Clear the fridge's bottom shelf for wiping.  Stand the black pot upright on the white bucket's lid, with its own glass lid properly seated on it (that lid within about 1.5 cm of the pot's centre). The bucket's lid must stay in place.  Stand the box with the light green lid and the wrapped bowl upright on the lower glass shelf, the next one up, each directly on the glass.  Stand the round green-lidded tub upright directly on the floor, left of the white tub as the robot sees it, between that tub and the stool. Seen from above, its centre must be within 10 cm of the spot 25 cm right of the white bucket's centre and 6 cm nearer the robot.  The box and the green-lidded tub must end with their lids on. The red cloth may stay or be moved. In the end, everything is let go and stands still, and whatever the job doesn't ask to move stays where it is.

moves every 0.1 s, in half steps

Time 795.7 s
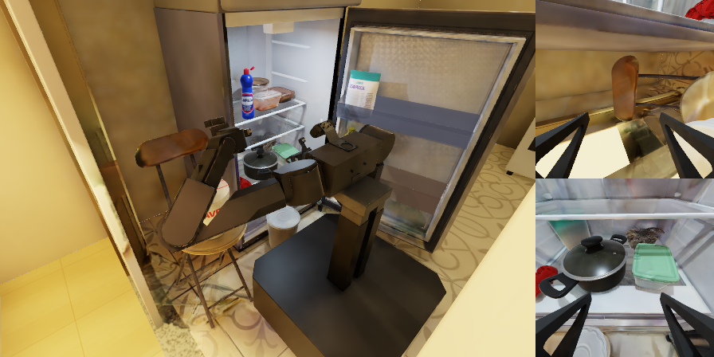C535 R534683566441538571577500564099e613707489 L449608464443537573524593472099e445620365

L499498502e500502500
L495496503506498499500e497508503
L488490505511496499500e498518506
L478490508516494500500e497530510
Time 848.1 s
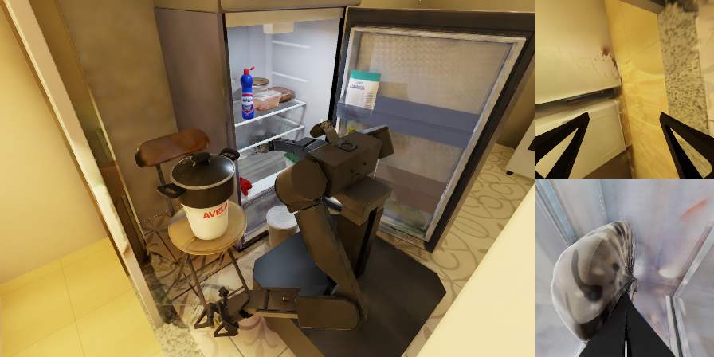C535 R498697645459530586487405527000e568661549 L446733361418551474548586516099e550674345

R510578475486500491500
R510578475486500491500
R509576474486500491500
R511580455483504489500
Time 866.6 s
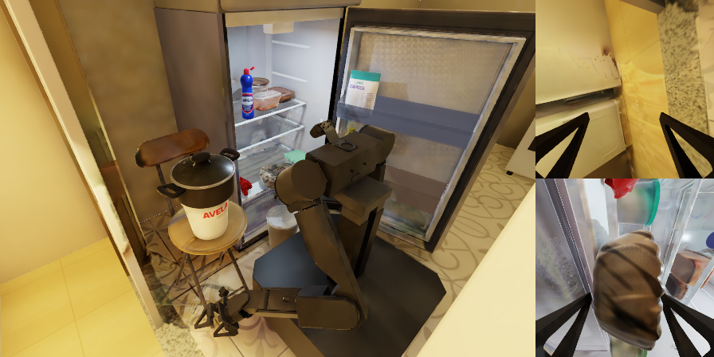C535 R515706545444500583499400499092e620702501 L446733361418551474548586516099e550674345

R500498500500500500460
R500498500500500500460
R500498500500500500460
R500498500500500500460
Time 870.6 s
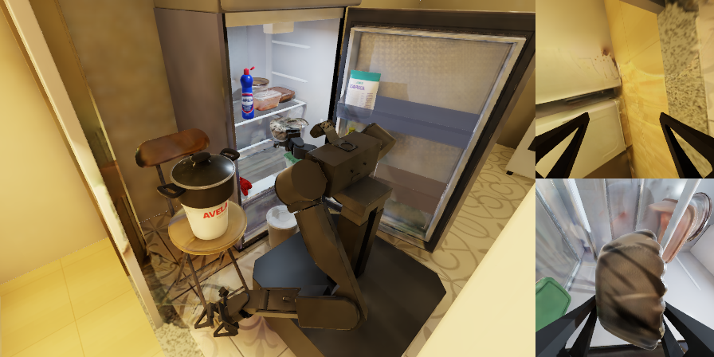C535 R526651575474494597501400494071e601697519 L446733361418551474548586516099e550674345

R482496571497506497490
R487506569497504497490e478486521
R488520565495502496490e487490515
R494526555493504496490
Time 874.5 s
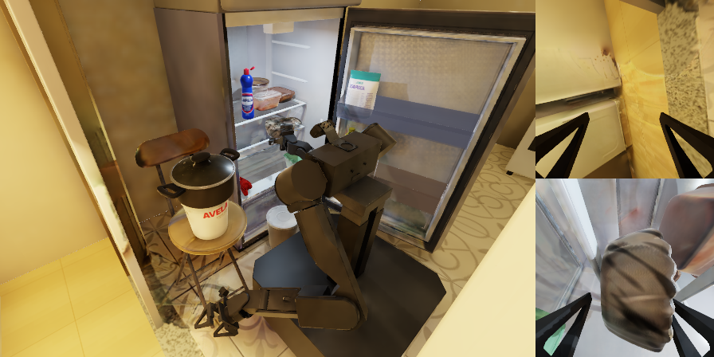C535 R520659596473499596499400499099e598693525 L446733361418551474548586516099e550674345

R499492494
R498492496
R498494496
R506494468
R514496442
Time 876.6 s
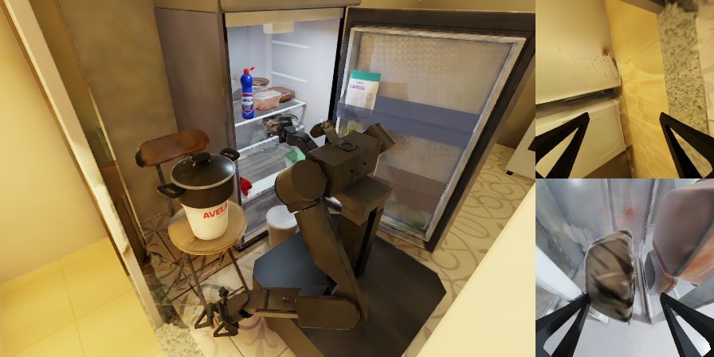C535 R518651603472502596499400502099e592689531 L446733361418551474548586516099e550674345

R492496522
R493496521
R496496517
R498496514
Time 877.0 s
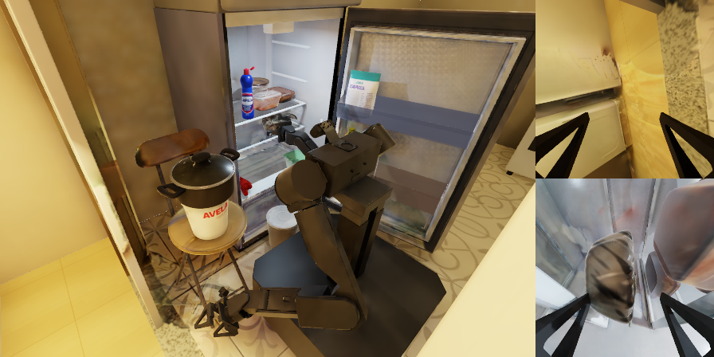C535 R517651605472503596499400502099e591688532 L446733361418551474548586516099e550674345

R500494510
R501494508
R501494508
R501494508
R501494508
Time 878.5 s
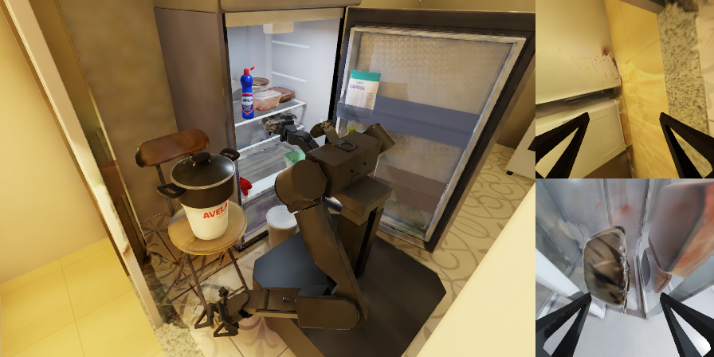C535 R521649600474501597498400501099e592689530 L446733361418551474548586516099e550674345

R493526421499492502500
R470532418502484504500
R461542416502480501500
R470540436498486499500
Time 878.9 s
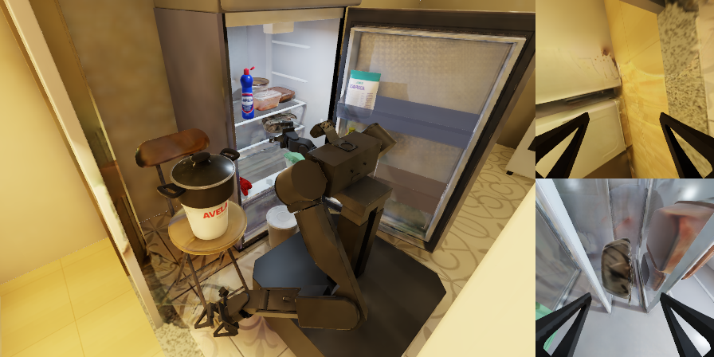C535 R519653588468499595499400499099e596694524 L446733361418551474548586516099e550674345

R469542443500486500500
R462548440502482501500
R458566431500478500500
R471562450497486497500
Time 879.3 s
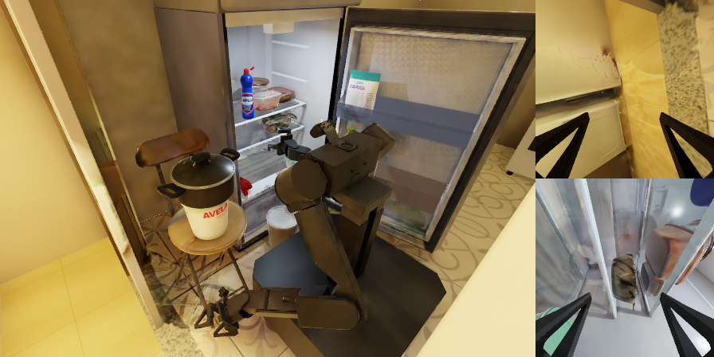C535 R513659579459495591502400495099e599697519 L446733361418551474548586516099e550674345

R472560459498486496500e514518465
R465562458501482498500
R464570452498482499500
R459590453494482495500
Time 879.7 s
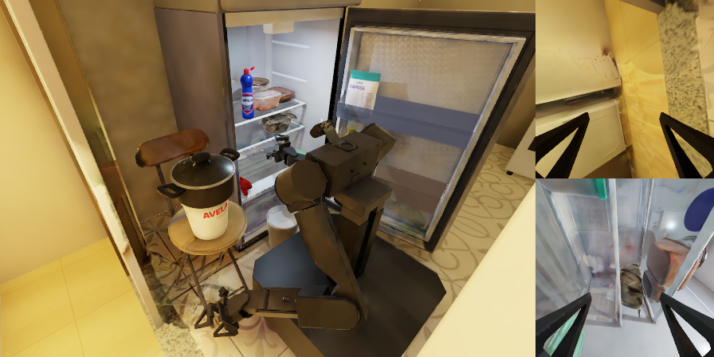C535 R508666573450491586505400492099e602699515 L446733361418551474548586516099e550674345

R455584457495480496500
R457576461498482496500
R450580466495480493500
R441580471492476494500
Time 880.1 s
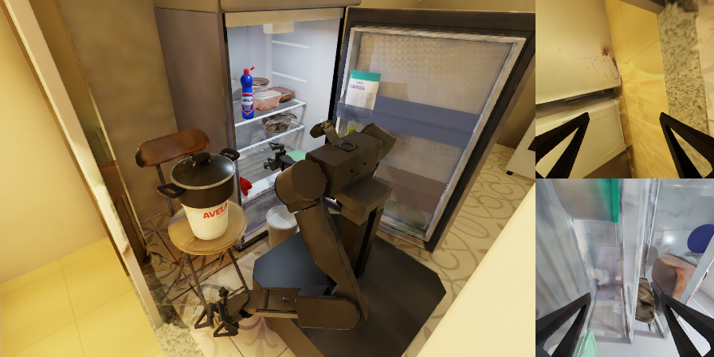C535 R500676569439490579506401491099e603700514 L446733361418551474548586516099e550674345

R435576475492476494500
R453558479492484494500
R443544487492484494500
R429538488491478495500
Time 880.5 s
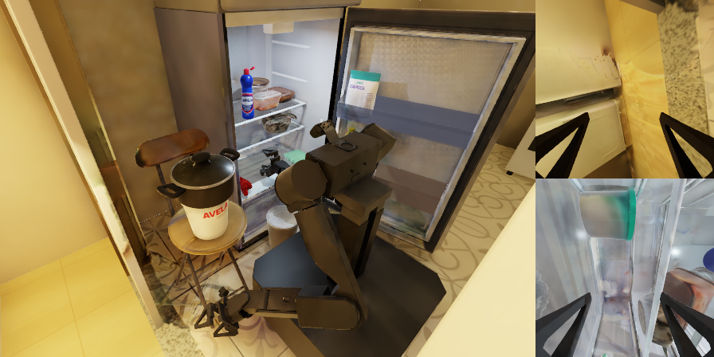C535 R491685568430494571503400495099e600699516 L446733361418551474548586516099e550674345

R418544492489476491500
R444536490491484492500
R443534494491484492500
R430536494489480491500
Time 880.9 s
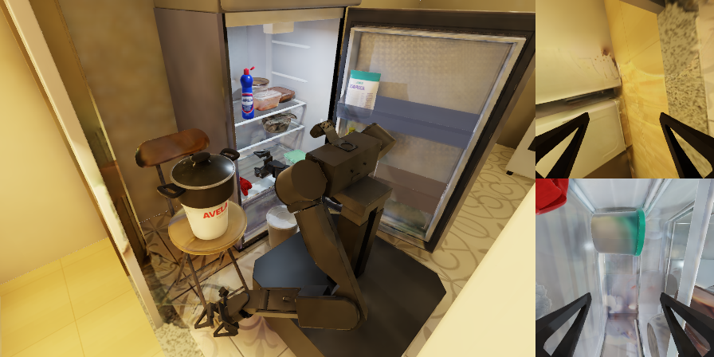C535 R480690569421500562499400499099e593696521 L446733361418551474548586516099e550674345

R418534502489478488500
R415526499490478487500
R419532498492480485500e432472519
R428534492490482487500e440476510
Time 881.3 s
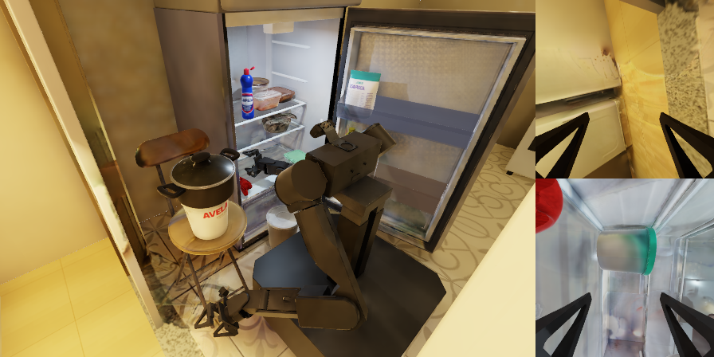C535 R465692572414509550491400503099e581690527 L446733361418551474548586516099e550674345

R429534485489484485500
R433530486490484487500
R436522486492484488500
R454520480494488492500
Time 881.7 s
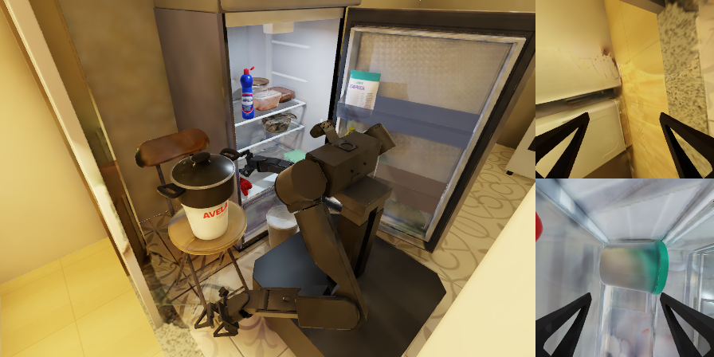C535 R455694573411517542484401506099e572684530 L446733361418551474548586516099e550674345

R464520475494492492500
R469524469495492491500
R465520463494492492500
R466506469497492495500
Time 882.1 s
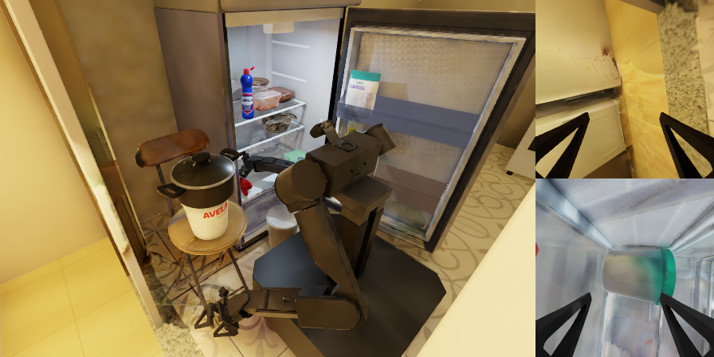C535 R450696571410522538479402507099e567681531 L446733361418551474548586516099e550674345

R470506473495494496500
R476512472497494495500
R477516471495494496500
R477514471495494496500
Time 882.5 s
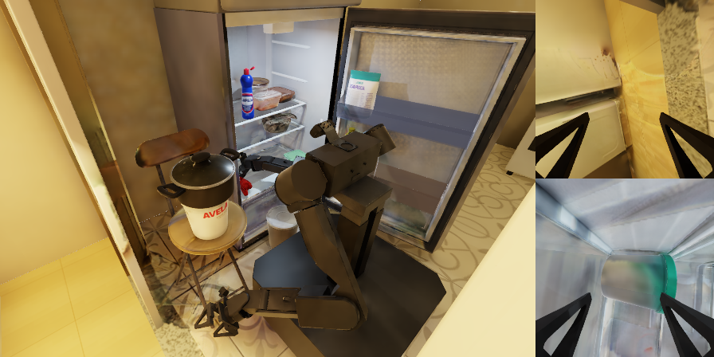C535 R447696570410524536477403508099e565679531 L446733361418551474548586516099e550674345

R476512472497494495500
R482508475497496497500e487490503
R486508476
R494512479
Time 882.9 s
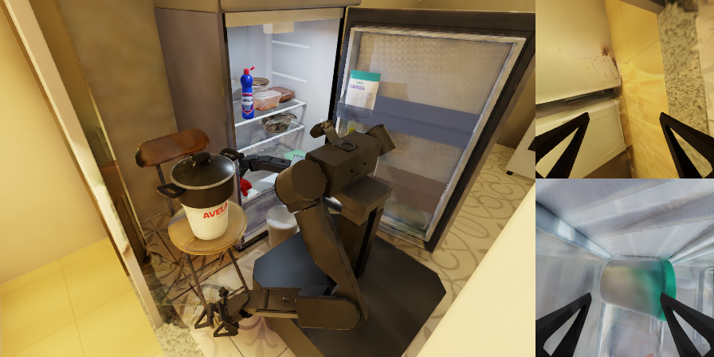C535 R444695568409525534477403509099e562678532 L446733361418551474548586516099e550674345

R496514483
R496514483
R499514489
R499508492
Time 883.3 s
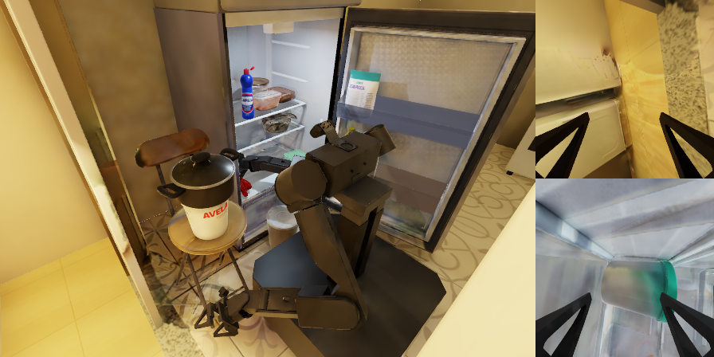C535 R444696568409525534476403508099e562678532 L446733361418551474548586516099e550674345

R499504494
R498502496
R498500496
R498502496
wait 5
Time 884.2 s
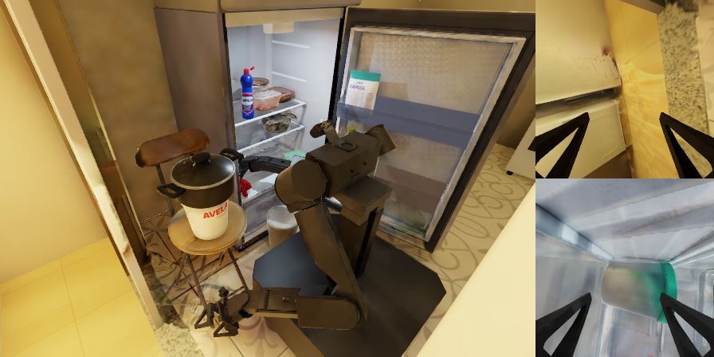C535 R444696567409525534476403508099e562678532 L446733361418551474548586516099e550674345

hold
hold
R496502505
R491502508
R488500511
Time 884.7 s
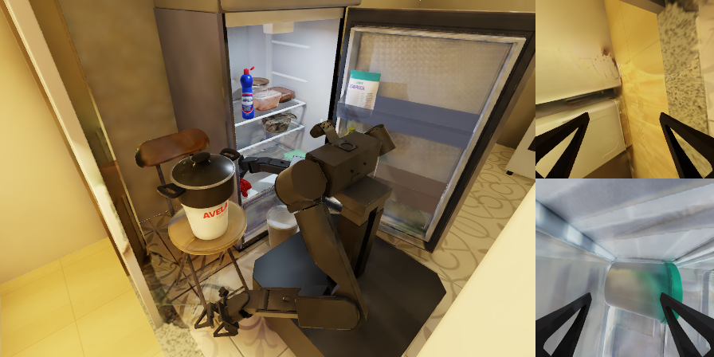C535 R444699567410527534475404510099e561677531 L446733361418551474548586516099e550674345

R486494514
R483484517
R483484517
R484488516
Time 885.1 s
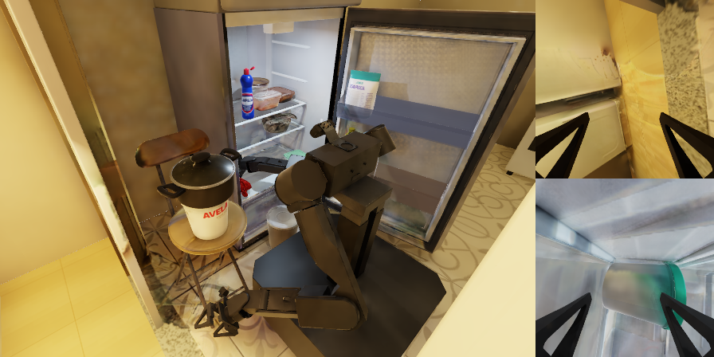C535 R441698569409526533475404510099e558675532 L446733361418551474548586516099e550674345

R489492517
R489490517
R487488518e484472513
R486488517e481470513
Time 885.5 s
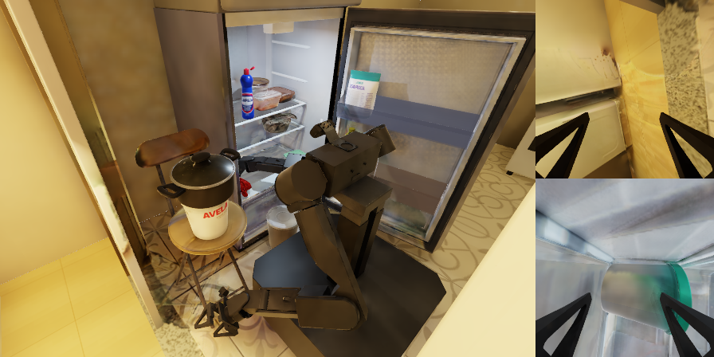C535 R439699570409526533476404511099e556672532 L446733361418551474548586516099e550674345

R486488520
R487490518
R486494514
R488492511
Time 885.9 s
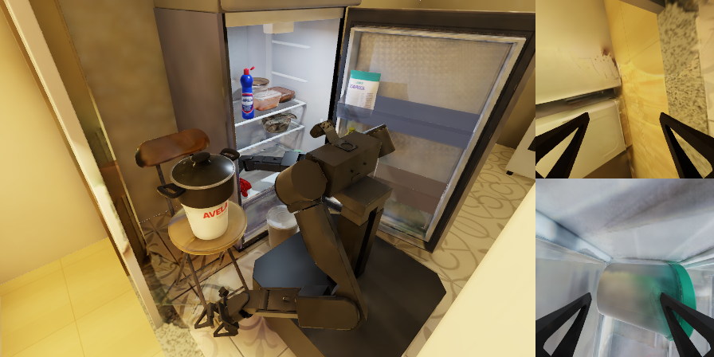C535 R437698572410526533475404510099e552668533 L446733361418551474548586516099e550674345

R490490515
R492490519502502501500
R492490519
R490488518
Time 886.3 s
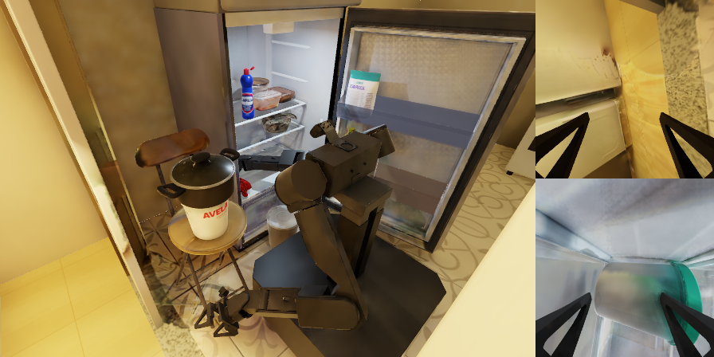C535 R435699574410526534475404509099e549665533 L446733361418551474548586516099e550674345

R489488519
R489488519
R492490522501504498500
R494490523
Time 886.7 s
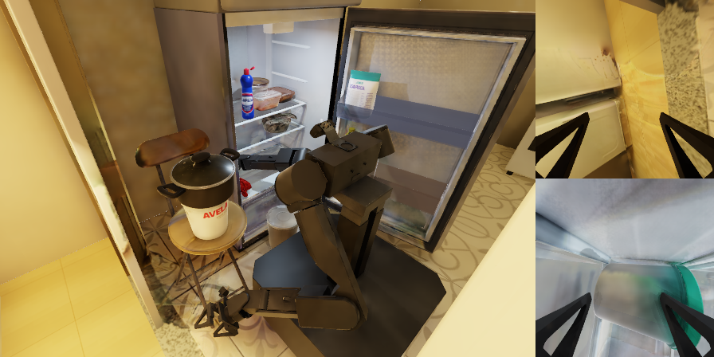C535 R433699575410527534475404509099e545661532 L446733361418551474548586516099e550674345

R494488523
R498486524
R500500500500500500500
R500500500
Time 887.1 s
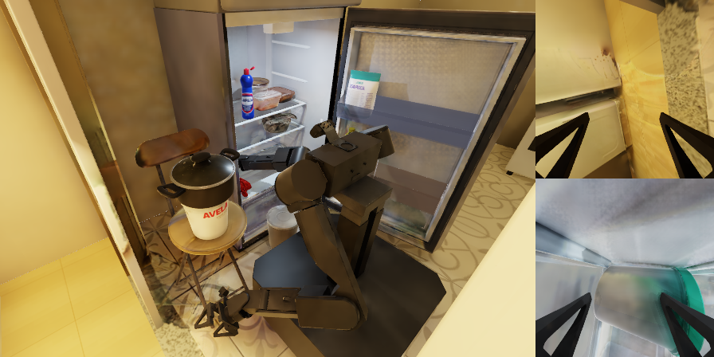C535 R431699574409527533475404509099e542659531 L446733361418551474548586516099e550674345

R502498504
R502496510
R502496510
R511486522500504500500
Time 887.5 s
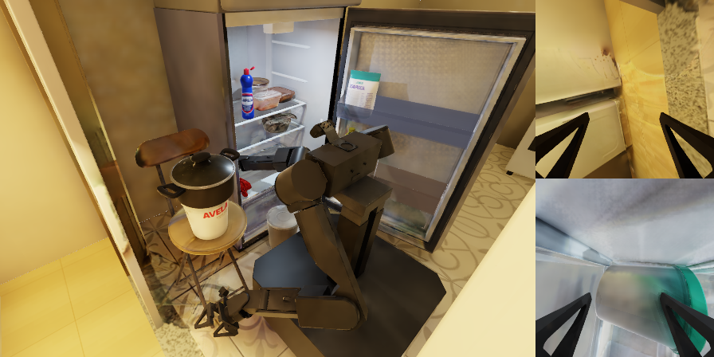C535 R432701574410528533474404509099e542659531 L446733361418551474548586516099e550674345

R517472532500506500500
R523460538503512505500
R537468546503518505500
R540472546502526507500
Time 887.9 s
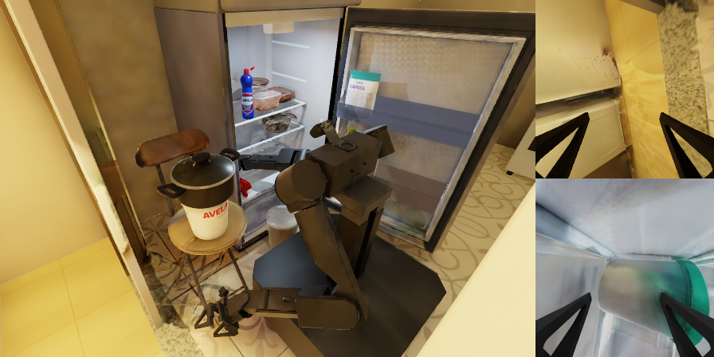C535 R436700577414530541473405512099e547663533 L446733361418551474548586516099e550674345

R540474543502532507500
R537472543502526507500
R535476542503518505500
R535478545502514504500
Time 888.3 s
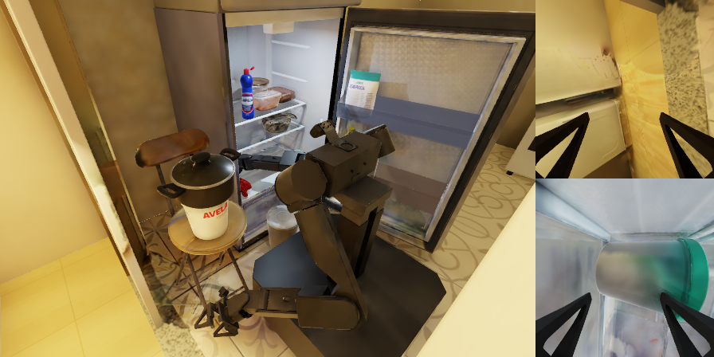C535 R441698582420528553476404515099e551668533 L446733361418551474548586516099e550674345

R539484548502510504500
R540484549502508504500
R542490550500508503500
R537492543500508503500e528498523
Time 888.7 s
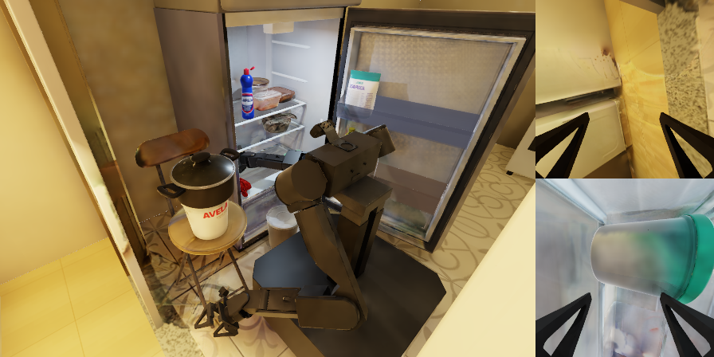C535 R446697588423528557478404517099e555669535 L446733361418551474548586516099e550674345

R534490541500508503500e525496520
R534490544506506499500
R531484541504506501500
R528486513
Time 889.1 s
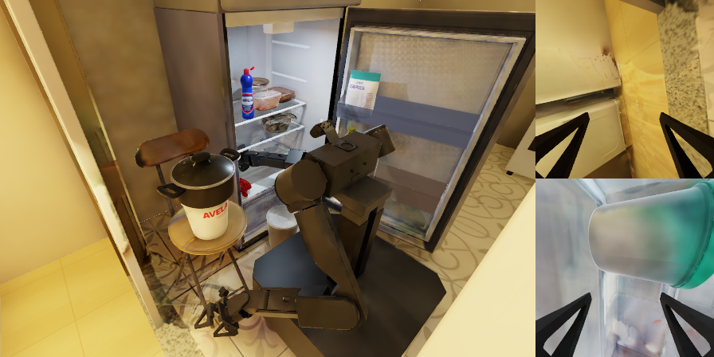C535 R451698593425528560478404517099e559670537 L446733361418551474548586516099e550674345

R527486486503500503500
R523488462502494504500
R522490458500494503500
R498480459505486504500
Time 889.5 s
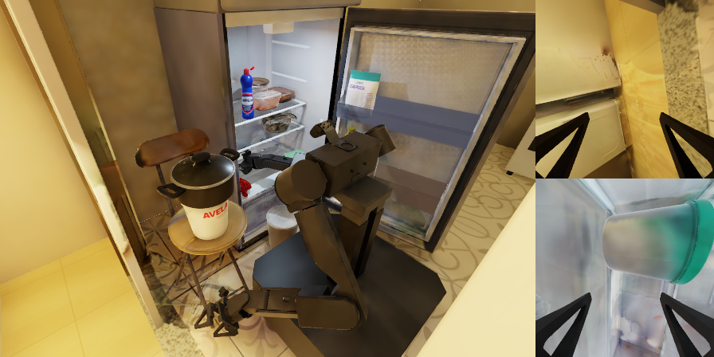C535 R455699585423529557477404517099e565675536 L446733361418551474548586516099e550674345

R470476454505478504500
R459482458503476503500
R462486468503480503500
R461482475503484503500
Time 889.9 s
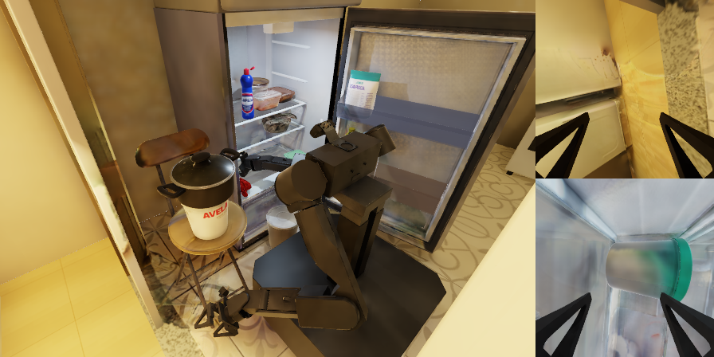C535 R448698576415527545476404514099e564675536 L446733361418551474548586516099e550674345

R476484488503490500500
R484488494503492500500
R484490494503492500500
R482490493503492500500
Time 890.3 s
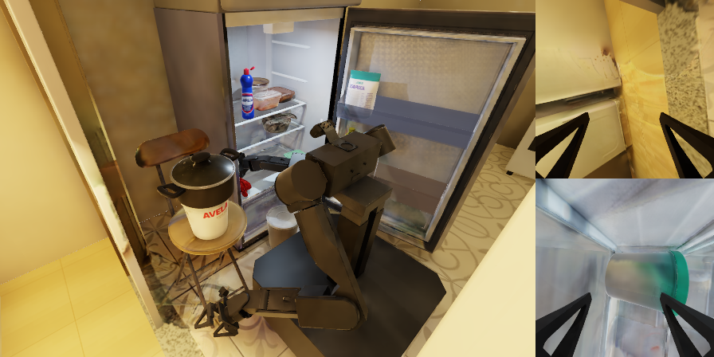C535 R445698573413528540475404513099e561673536 L446733361418551474548586516099e550674345

R482486493504494501500
R485484496504494501500
R485488496502494501500
R485488496502494501500
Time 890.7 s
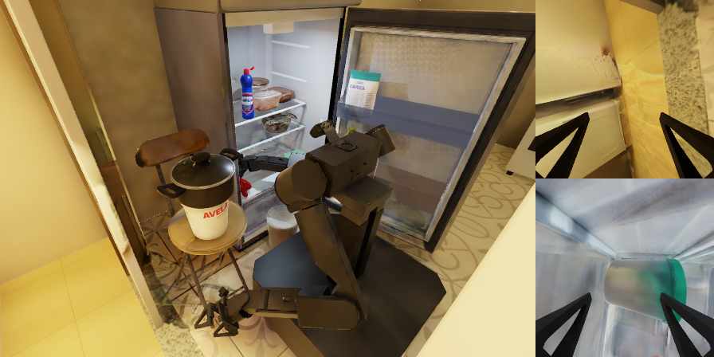C535 R443698571411528536475404511099e560672535 L446733361418551474548586516099e550674345

R485488496503494500500
R490486500
R493484505
R495486506
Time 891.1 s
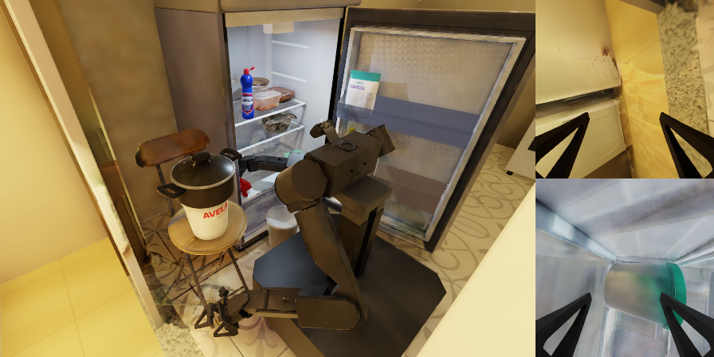C535 R441698570410528534474404511099e559672535 L446733361418551474548586516099e550674345

R496486505
R496486505
R496486505
R496486505
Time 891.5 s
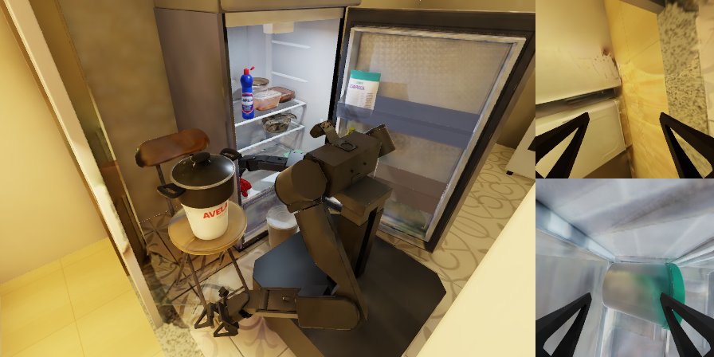C535 R441697571410528534474404510099e558671535 L446733361418551474548586516099e550674345

R499492502
hold
hold
hold
R485506508
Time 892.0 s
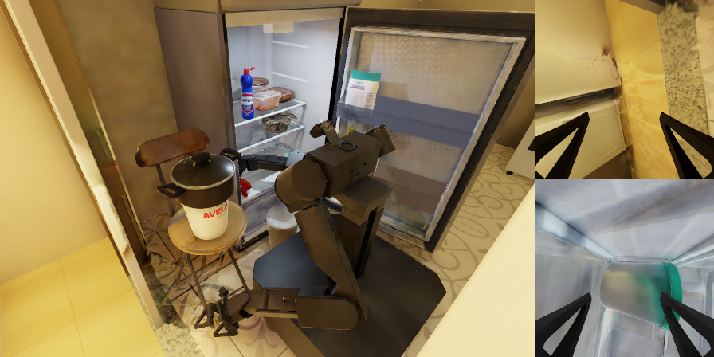C535 R441696571410526534475404509099e557670535 L446733361418551474548586516099e550674345

R472510515
R464512522498502499500
R471512523
R486518523
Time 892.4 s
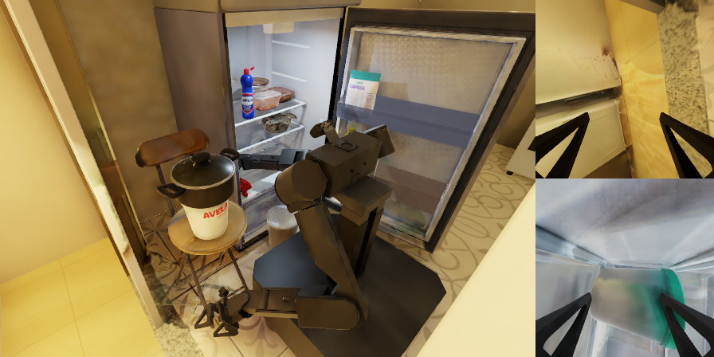C535 R433696573409525533477403508099e549664534 L446733361418551474548586516099e550674345

R502516525498506496500
R506508524
R505498522
R502490520499504502500
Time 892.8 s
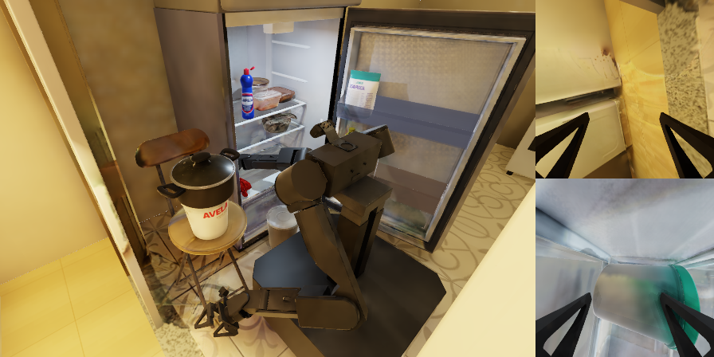C535 R434698576410527534475404509099e547661534 L446733361418551474548586516099e550674345

R502488520500506503500
R502484525500506503500
R503484528499506502500
R504484527499506502500
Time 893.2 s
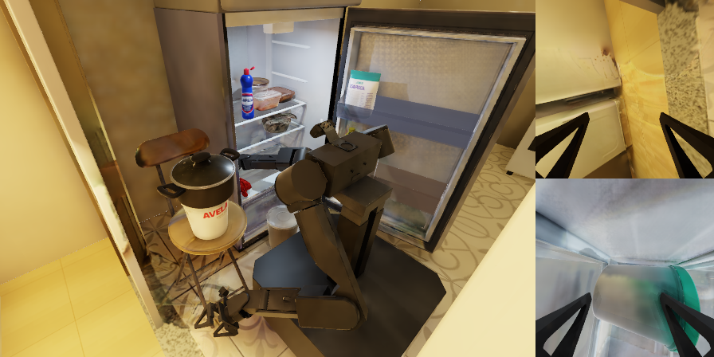C535 R433698575410527534475404509099e545661533 L446733361418551474548586516099e550674345

R505482525500506503500
R505482525500506503500
R505482525500506503500
R505482525500506503500
R505482522
R506482524
R505482522
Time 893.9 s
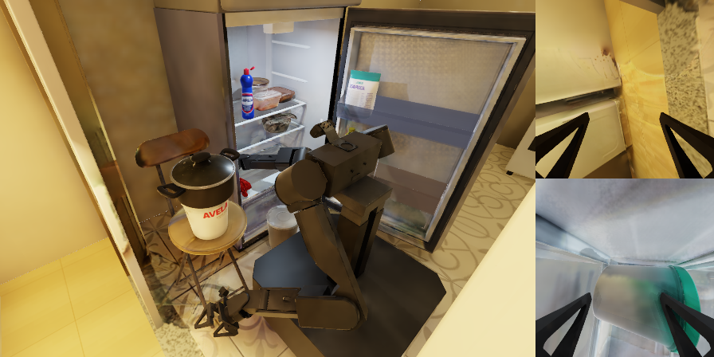C535 R433698575410527534475404509099e545660533 L446733361418551474548586516099e550674345

R509482530500506503500
R512482536500506503500
R522480542502508504500
R532482550503512503500
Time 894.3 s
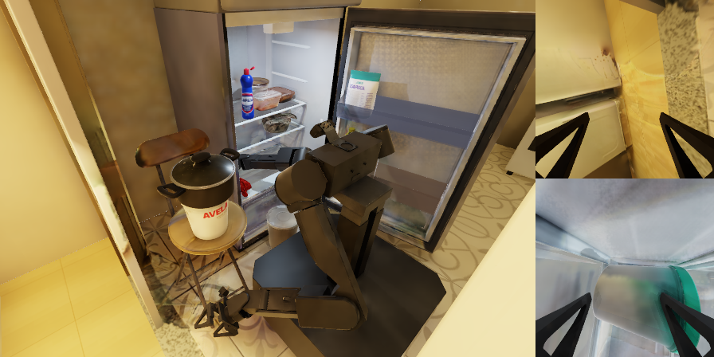C535 R433698575410527534475404510099e545660533 L446733361418551474548586516099e550674345

R544484557503512503500
R548484561502512504500
R548482561502514504500
R545482558502514504500
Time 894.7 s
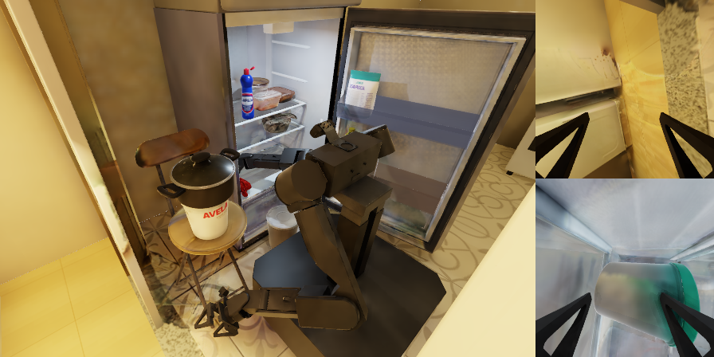C535 R438698579412527538475404510099e551664536 L446733361418551474548586516099e550674345

R545480561502512504500
R547480562502514504500
R547480565502514504500
R548478568502514504500
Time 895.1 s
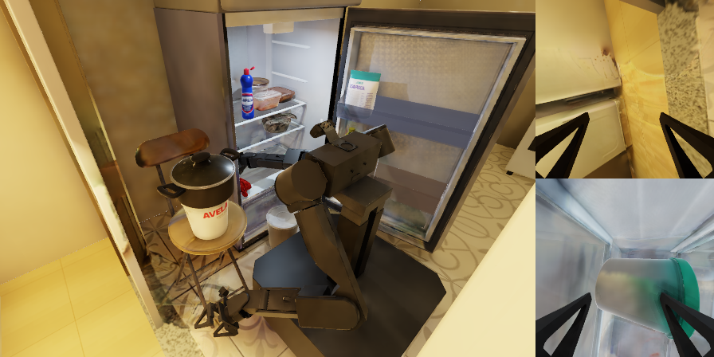C535 R443698582412527540475404510099e555667537 L446733361418551474548586516099e550674345

R545476571502514504500
R547476575502516504500
R552474585502518504500
R559474595502518504500
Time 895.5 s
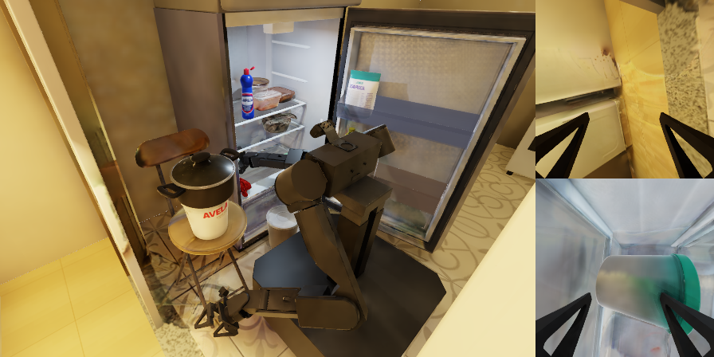C535 R446698584413526541476403511099e558668538 L446733361418551474548586516099e550674345

R552474590502518504500
R546474585503518503500
R548482561502516501500
R556490542500514500500
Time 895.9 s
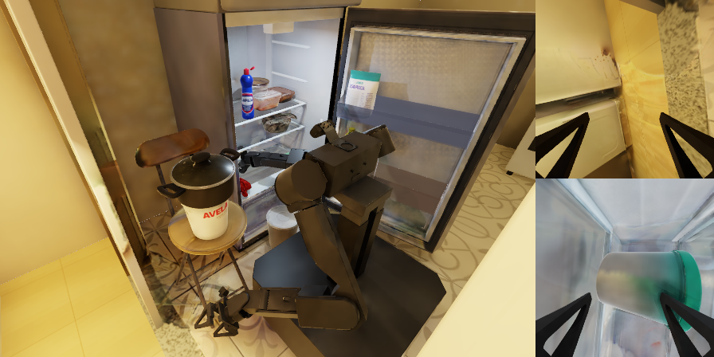C535 R449698588414527544476404512099e560669539 L446733361418551474548586516099e550674345

R543494514500510500500
R509502471
R463504425
R448510413496494502500
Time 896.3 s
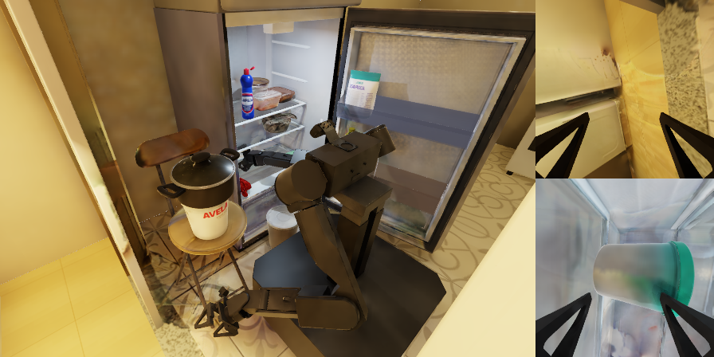C535 R453696589417526550477403512099e565671540 L446733361418551474548586516099e550674345

R462506440
R470506454
R474510463498494499500
R472512459498492499500
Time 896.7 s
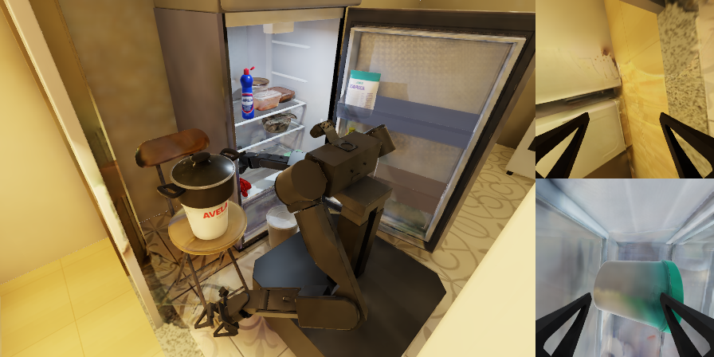C535 R445696580415525547478403513099e560671536 L446733361418551474548586516099e550674345

R474512460498494499500
R479512475500492497500
R482512485500488497500
R482510490500490497500
